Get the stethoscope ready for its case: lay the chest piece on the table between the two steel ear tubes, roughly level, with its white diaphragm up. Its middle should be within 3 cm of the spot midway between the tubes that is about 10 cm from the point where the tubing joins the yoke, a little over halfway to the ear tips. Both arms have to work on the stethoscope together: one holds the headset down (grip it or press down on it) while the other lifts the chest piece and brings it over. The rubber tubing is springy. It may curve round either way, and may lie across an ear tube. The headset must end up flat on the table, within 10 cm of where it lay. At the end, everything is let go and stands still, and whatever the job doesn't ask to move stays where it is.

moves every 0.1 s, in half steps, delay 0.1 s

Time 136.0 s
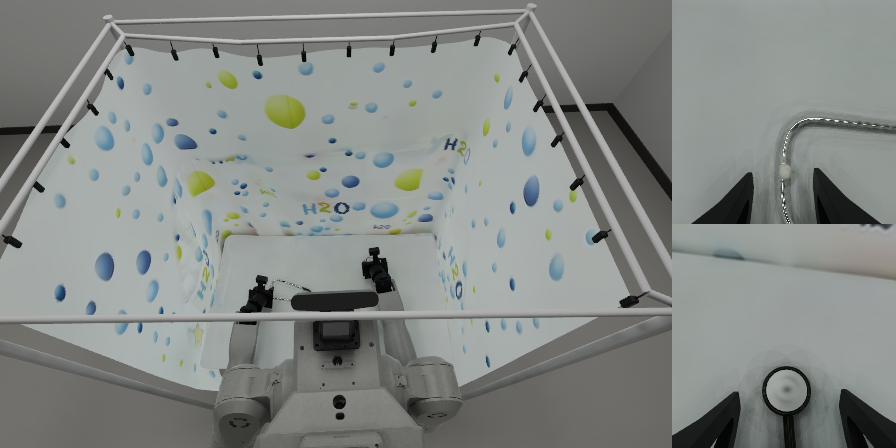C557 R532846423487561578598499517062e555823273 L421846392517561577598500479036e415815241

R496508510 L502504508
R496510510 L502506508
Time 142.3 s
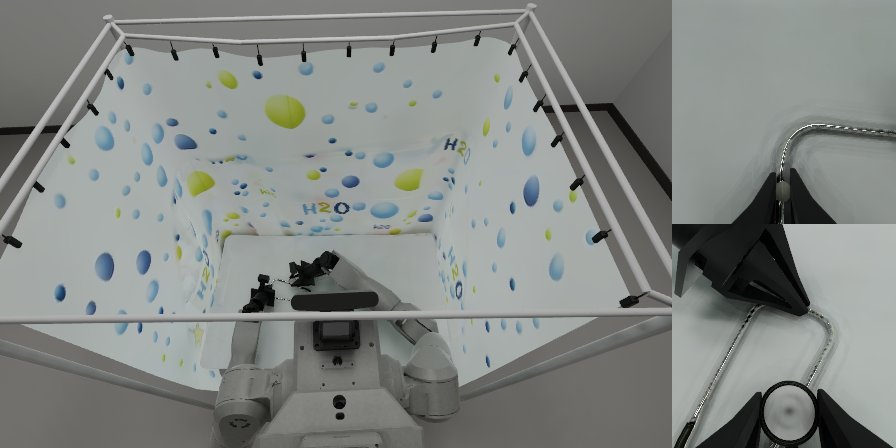C557 R443843394422560481478501597034e565807330 L421851395516561578598500479008e415816244

R483512481502480500490
R487514483500480500490
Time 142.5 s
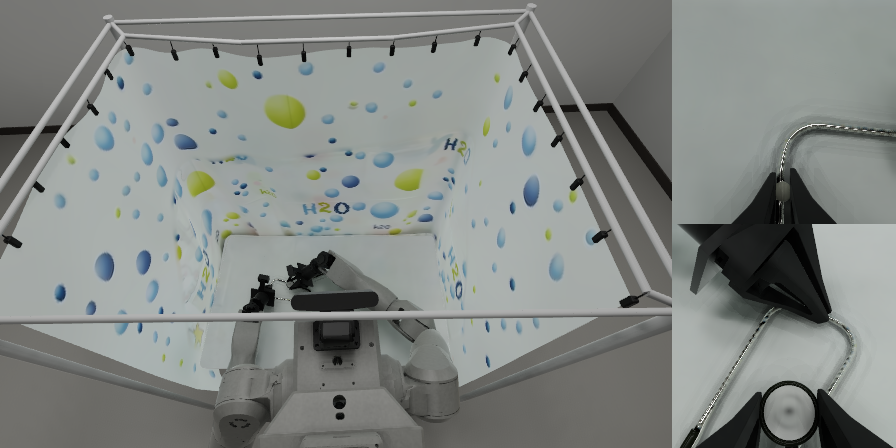C557 R442845392424560475470501595034e563806332 L421851395516561578598500479008e415816244

R489514483500480500490
R487508487500484500490
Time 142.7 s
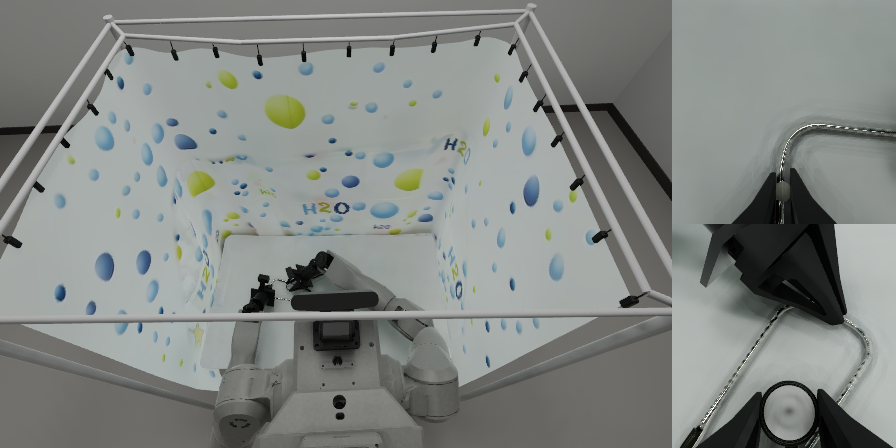C557 R441847390426561470463501593034e561805333 L421851395516561578598500479008e415816244

R488504491500488500490
R490506494502490502490
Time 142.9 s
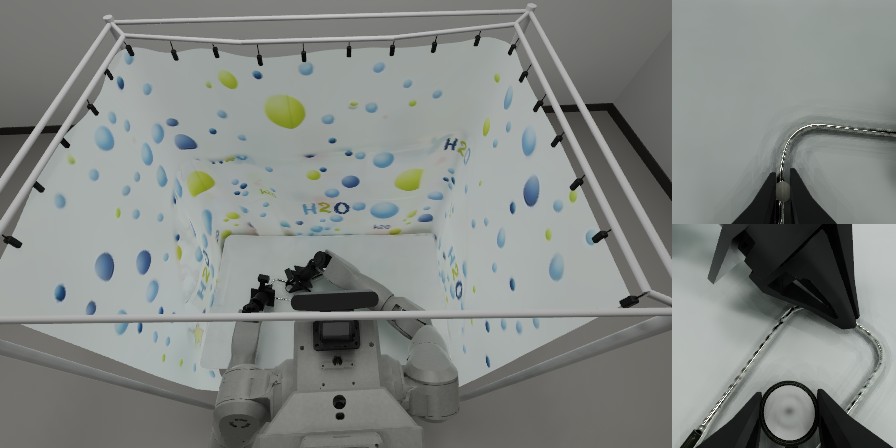C557 R440848389428561466459501591034e560804335 L421851395516561578598500479008e415816244

R492510496502492502490
R496514494500492500490
